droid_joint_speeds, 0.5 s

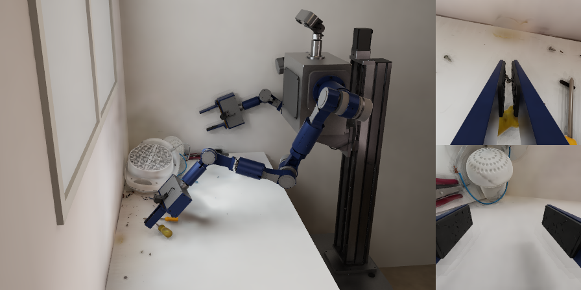R joints 79 -100 -70 -132 -158 -54 62, 394 -404 186, 94 -1 -35, 35 3 94, 86. L joints -108 -109 100 -84 31 64 -26, 644 315 46, 68 11 -72, 19 -98 4, 6. Camera 557 1775 858, -10 -93 -34, -99 10 0

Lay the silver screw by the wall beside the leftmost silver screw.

[0.00, 0.00, 0.00, 0.00, 0.00, 0.00, 0.00, 0.00, 0.01, -0.03, -0.52, -0.16, -0.07, -0.14, 0.53, 1.00]
